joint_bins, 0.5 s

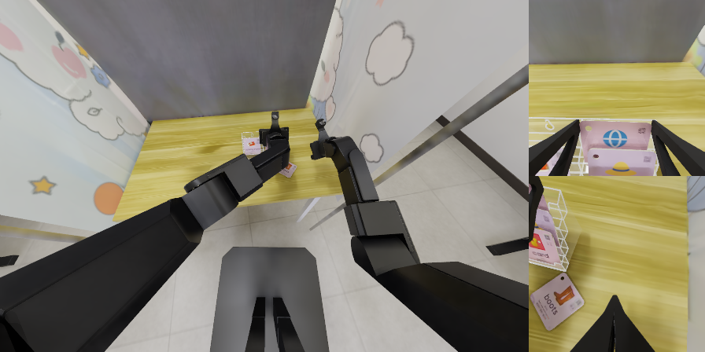R joints -19 9 6 -81 -12 15 59, 643 -180 99, 61 20 -77, 33 -94 1, 0. L joints 41 7 -59 48 45 51 -5, 736 -5 115, 92 10 -39, 11 -99 0, 78. Torso joints 40. Base. Camera 217 23 596, 50 1 -86, 1 -100 -1

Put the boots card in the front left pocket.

157 130 122 90 126 126 127 0 128 128 127 131 128 134 124 226 128 128 128 128
